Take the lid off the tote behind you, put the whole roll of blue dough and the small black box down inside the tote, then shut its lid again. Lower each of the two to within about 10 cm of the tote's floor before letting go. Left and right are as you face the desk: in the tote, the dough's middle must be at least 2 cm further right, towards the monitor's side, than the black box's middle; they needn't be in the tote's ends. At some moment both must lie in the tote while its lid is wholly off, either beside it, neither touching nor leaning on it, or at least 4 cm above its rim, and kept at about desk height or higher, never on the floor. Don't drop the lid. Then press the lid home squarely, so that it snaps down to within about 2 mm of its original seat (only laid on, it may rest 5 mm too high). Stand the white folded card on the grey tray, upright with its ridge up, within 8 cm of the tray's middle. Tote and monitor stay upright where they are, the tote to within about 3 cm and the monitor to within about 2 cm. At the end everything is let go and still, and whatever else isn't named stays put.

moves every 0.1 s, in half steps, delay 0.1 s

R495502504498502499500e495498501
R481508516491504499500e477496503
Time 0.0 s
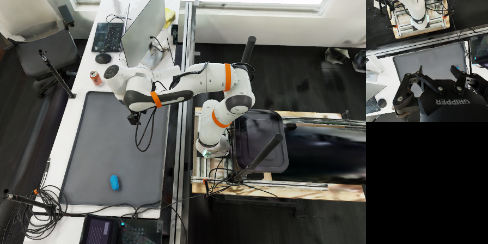C564 R452763387520598497474502403087e557700387

R461518537480510497500e452492506
R434532565466516498500e422488513
R406544600453522500500e388486523
R387556640444530503500e358490540
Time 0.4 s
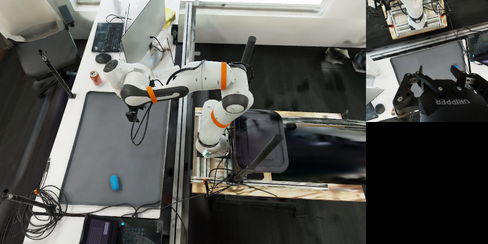C564 R447767394520597484467491406087e550699389

R376570684443538510500e336498562
R378586732444546515500e325512583
R409564676462534512500e364514570
R426576710466538517500e368528586
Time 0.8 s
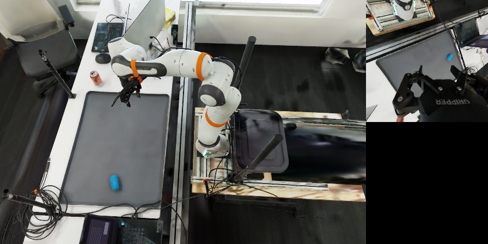C564 R434779424507589455449464421087e533699396

R446592750471546525500e373544605
R460568700480536521500e404538585
R496594757484544523500e406554609
R532618798492552525500e412572629
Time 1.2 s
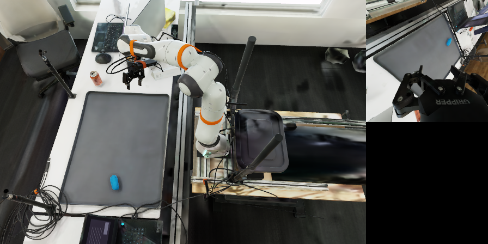C564 R431793456488583445438450439087e519704409

R526592734496540521500e434560605
R574616767502544520500e441578623
R545578680503528514500e459560587
R589598720511536513500e464576605
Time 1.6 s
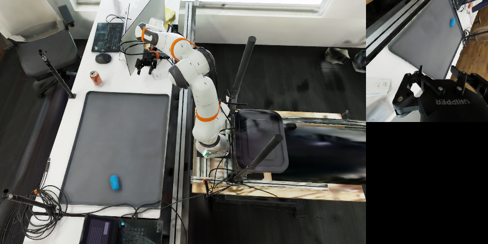C564 R442809493466579449431443456087e511712424

R640620751516542512500e477592619
R617594700515532509500e484578596
R661610705517534506500e496590607
R678612697521532504500e505596604
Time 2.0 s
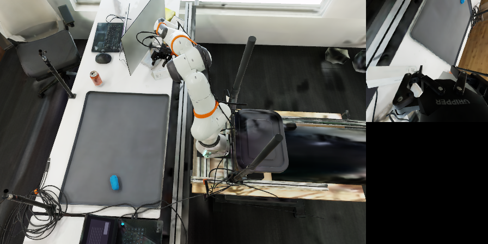C564 R464825522453580462426441467087e510722438

R629582649518522501500e504576578
R645584639517520499500e512580577
R641578623518518497500e515576568
R635570613519518495500e515572560
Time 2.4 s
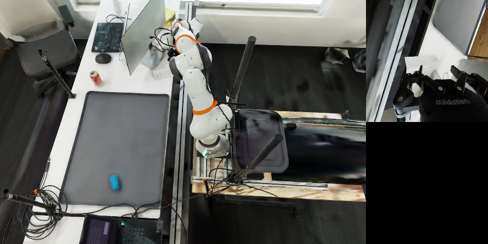C564 R488838542449583476422444474087e512731449

R605552585515512495500e514558546
R557530556511506497500e507540530
R517512538508500498500
R497502528505498499500
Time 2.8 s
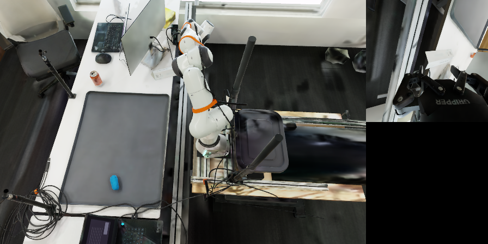C564 R502845550449584482419446476087e514737454

R493498524
R495498520
R499500518
R501500514
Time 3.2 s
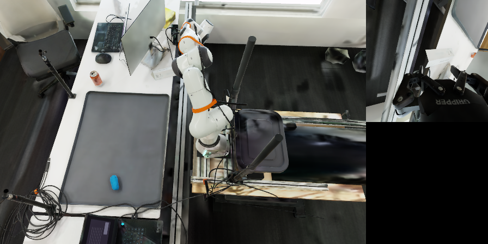C564 R501844552450585483419447474087e514739455

R501502510
R501502505
hold
hold
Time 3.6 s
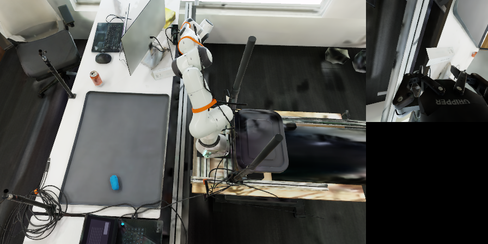C564 R501845553450585484419447474087e514740455

hold
R499496497
R499496497
R499498497
R499498497
R499498497
R499498497
R499498497
R499498497
R499498497
R499498497
R499498497
R499498497
R499498497
R499498497
R498514499497500512484
R498530499494500522484
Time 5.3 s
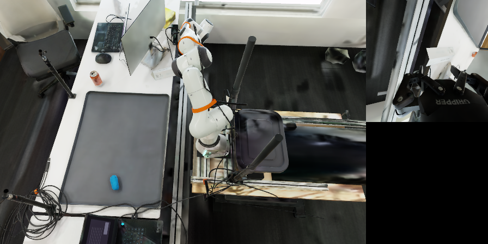C564 R501845553449585483420447474086e515741456

R501552503490500531467
R504568509489500538476
R499576513490498536469
R493576515492496533474
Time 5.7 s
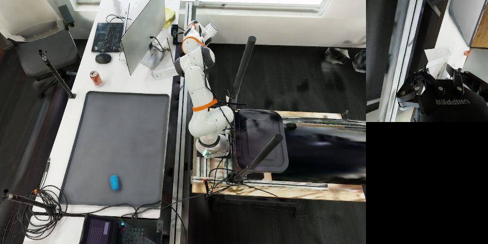C564 R501851552435573480430432479057e519746461

R479570511495496520482
R468562506498496511491
R468542506
R465532504
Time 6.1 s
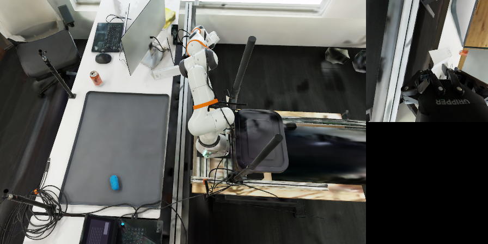C564 R498860551429566477436425481039e523754465

R469526505
R478522505
R481522505
R482522506
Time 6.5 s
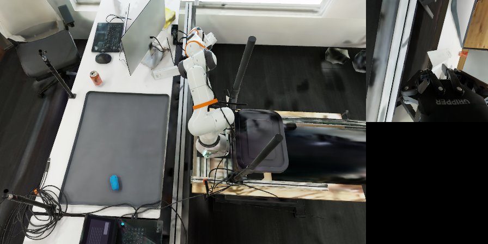C564 R494861550429566476438424480039e522755465

R481522505
R481522505
R481522505505502496500
R480520502503504495500
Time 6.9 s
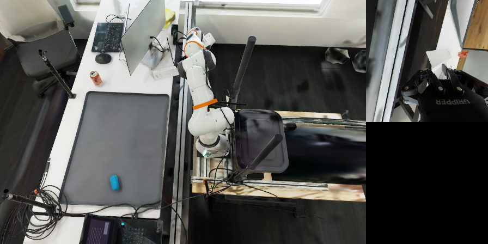C564 R491862550429565475438424479039e521755465

R485520502503504495500
R490518501502504497500
R496516502502504497500
R500516504502504497500
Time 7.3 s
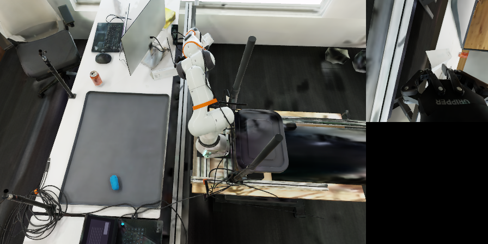C564 R489862549429566475438425479039e519756465

R501516505502506497500
R501516505502506497500
R501512503
R497508501
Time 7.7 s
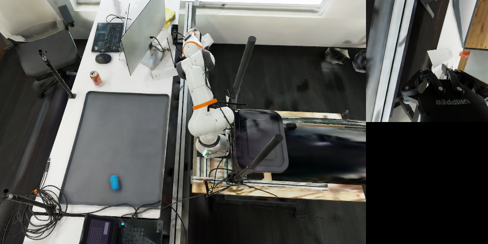C564 R489864550429567477437425479039e519756465

hold
hold
hold
R500496500
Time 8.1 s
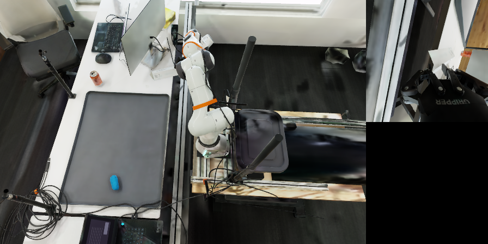C564 R489865550429567477436426479039e519756465

R500496500
R500496500
R500496500
R500496500
R500496500
R501496498
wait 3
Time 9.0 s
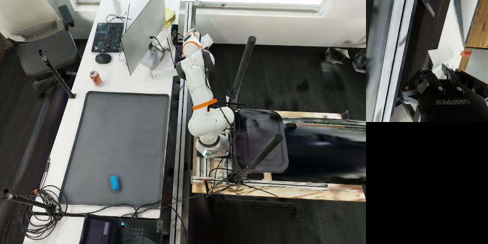C564 R489864550429567477436426479039e519755464

hold
hold
R500500500500498500461
R500500500500498500461
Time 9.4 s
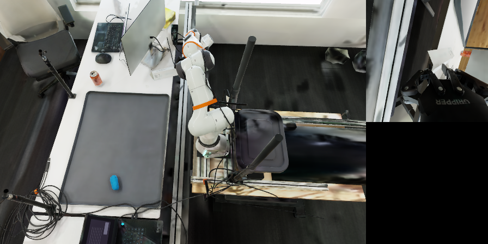C564 R489864550429567477436426480036e519755464

R500500500500498500464
R500500500500498500473
R500502500500498500478
R501504498500498500479
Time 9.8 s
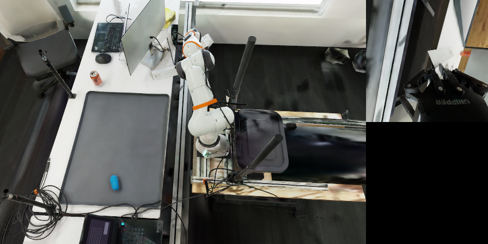C564 R489863550429567478436426479020e519755464

R501504498500498500480
R501504498500498500480
R501504498
R501504498
R501504498
R501504498
R499480495497498510490
R498454492493498519490
R494426482491500530490
R491404480490502536481
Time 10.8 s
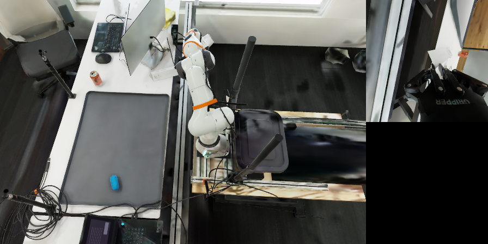C564 R488861548426563474440422481018e520754464

R478384459494502534483
R466372437496504526484
R454366411499504518484
R444364391501504514485
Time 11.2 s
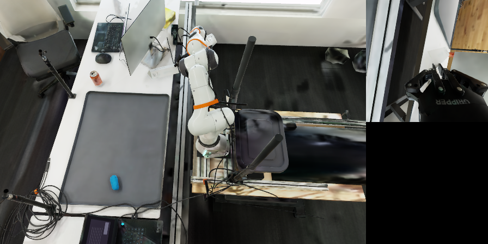C564 R486848542419552472450415485016e522747462

R457396409501504510490
R466420409502502508490
R477440411502500504490
R478448409503498502490
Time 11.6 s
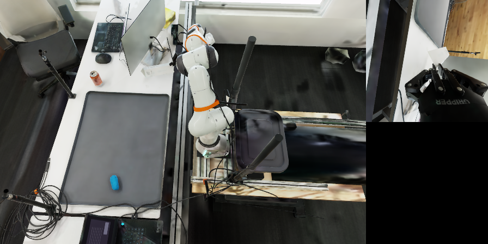C564 R478834530417547470455412486016e520733453

R486460431
R482462426504492500490
R479466419505486499490
R475468410505480499490
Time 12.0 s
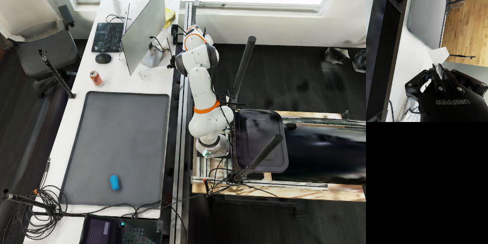C564 R475829520418546467457411484016e519726447

R481474428505484499490
R477474425505482499490
R477474418504480500490
R476474413504478500490
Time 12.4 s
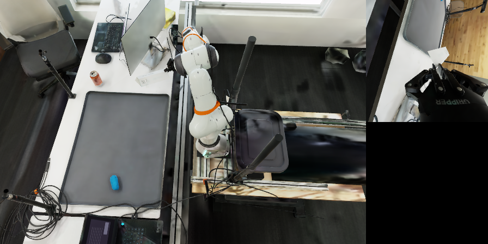C564 R470827510422547459458412480016e518722443

R479476426504482500490
R481476432503484502490
R485476440503486502490
R488478443503488502490
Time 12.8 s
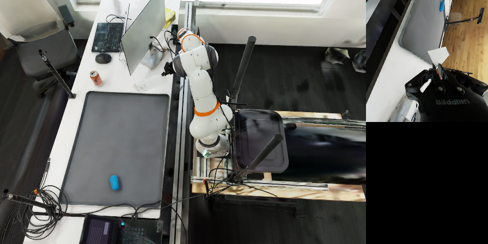C564 R466826500426547452460412476016e517719439

R491480450503490502490
R491480457503490502490
R494482464504492500490
R495484469504492500490
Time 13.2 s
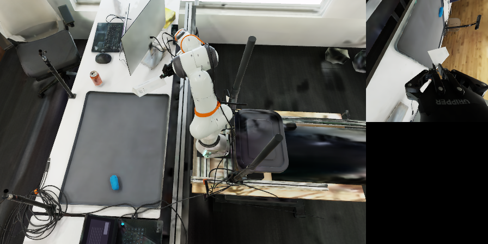C564 R464824495428546448461411474015e517717437

R497484470504494500490
R496484472503494502490
R496486472503494502490
R497486477
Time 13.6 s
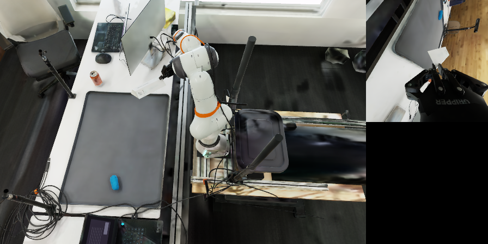C564 R463824492430546446462411473015e517717436

R500488481
R501488487
R505488489
R503488490
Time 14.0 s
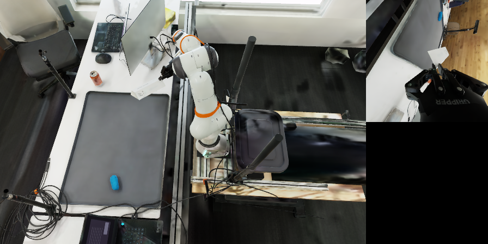C564 R463824491430546445463411473015e517716435

R503488490
R502488492
R501492494
hold
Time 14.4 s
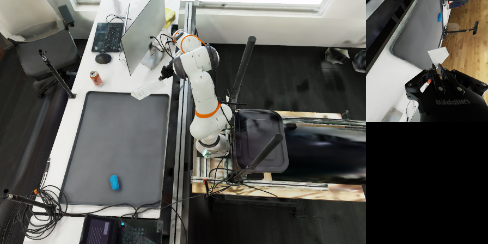C564 R463822490430546445464411472015e517715434

hold
R501506503
R501506503
R500506504
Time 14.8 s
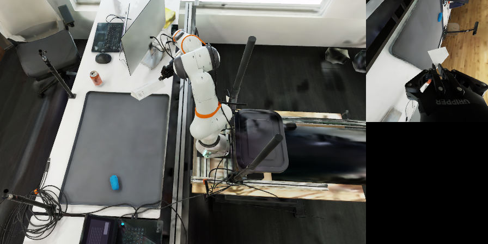C564 R463822489430547446464412471015e518714433

R501504503
R501502503
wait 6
R483508478
R468514452499498497490
R462516444
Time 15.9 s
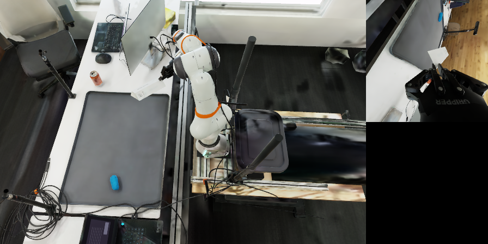C564 R462823488431547445463412471015e517714432

R454514430501498498490
R451508423502498501490
R447504418
R457498436501502503490
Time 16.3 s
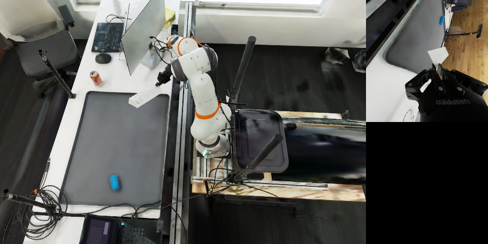C564 R456828478435549442462413469015e515713429

R455498435
R452498433501504503490
R446502423
R454498437
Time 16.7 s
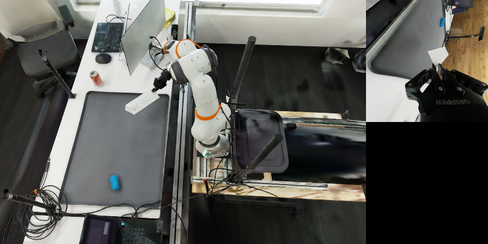C564 R450830468437550441461414468015e515711425

R453500434501504503490
R453500431501504503490
R447504426501504503490
R456500438
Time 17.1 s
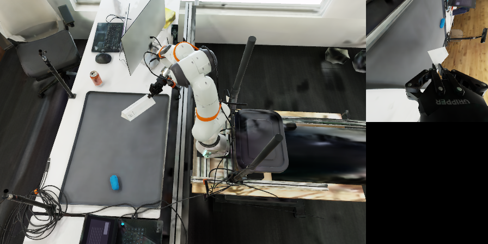C564 R444832458438551440461414467015e514709421

R455500435501502503490
R453502434
R447504426502504501490
R457502439
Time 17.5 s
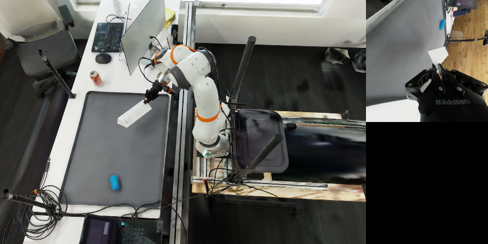C564 R438835448439552440461414466015e513708418

R455502435502502501490
R453502434
R449504427499504502490
R459502440
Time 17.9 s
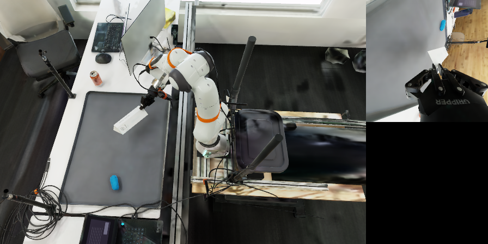C564 R431837438441553439461415464015e511708415

R459504437500504500490
R455504435500504500490
R449506427500502500490
R457502439
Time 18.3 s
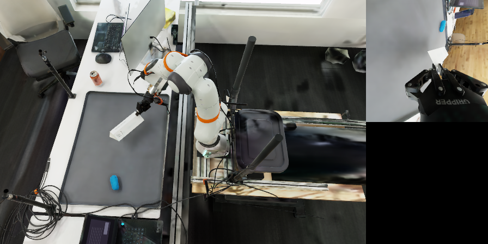C564 R425839428443553438461415463015e509708413

R457508439
R456516438500504500490
R452524433498502499490
R461524446
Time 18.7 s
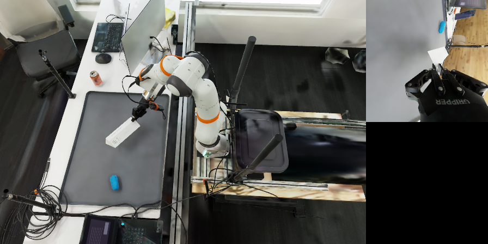C564 R419841418444554437461416462015e506708410

R467548459
R470568472
R469586479499506502490
R471592487
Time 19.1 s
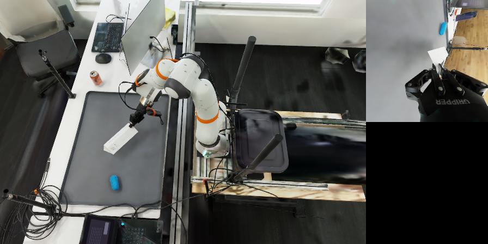C564 R417847411445554437461416462015e501711410

R473590495
R476574502
R475560506
R475546506
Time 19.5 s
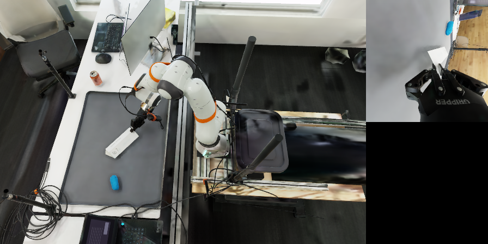C564 R417859410445555437461416462015e494716413

R475538506499506502490
R476526504499506502490
R479518504499506502490
R482514503497506501516
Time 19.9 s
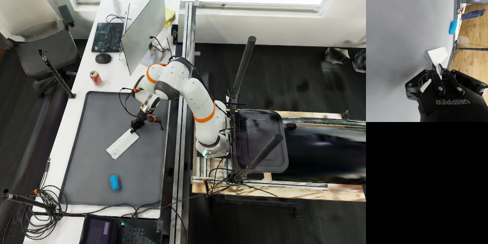C564 R416862410445555437461416461015e491719414

R484512504497506501516
R484512504497506501516
R484510504497506501509
R485508502
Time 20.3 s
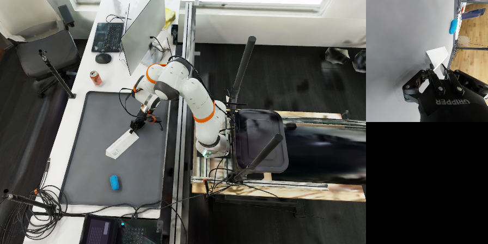C564 R415863410445555437461416462031e490720414

R489504503
R493500503
R498498503
R500496504
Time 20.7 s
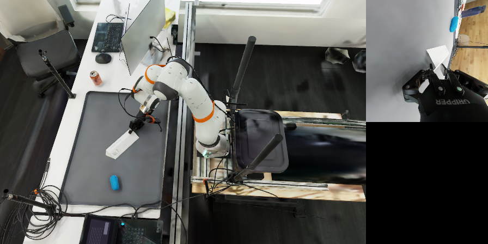C564 R413864410444554437460416463031e489721415

R502496501
hold
R522486518
R538474537
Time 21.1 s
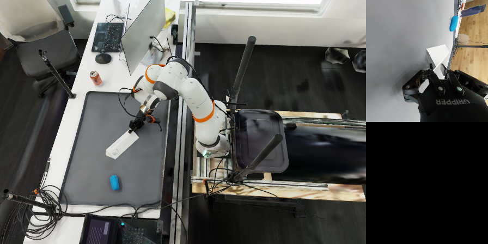C564 R413864411443554438460416463031e490721415

R549438546500500500506
R554402542500498500506
R548358517497496501513
R542328493496496500508
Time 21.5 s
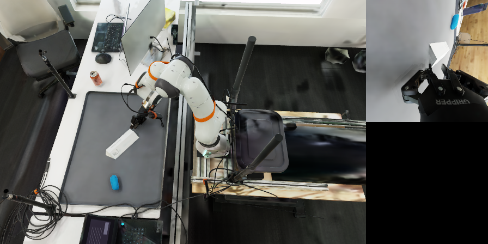C564 R417858420442555440461417461039e496717415

R535360477494496499507
R535374451501486498500
R535394430508472498500
R534404406517462499500
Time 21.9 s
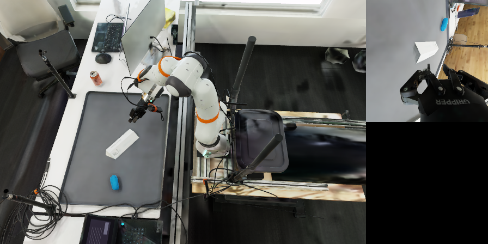C564 R419839418444555438465417457046e508707409

R527406390522458499500
R525408382526456499500
R526410380529456499500
R527412383531456500500
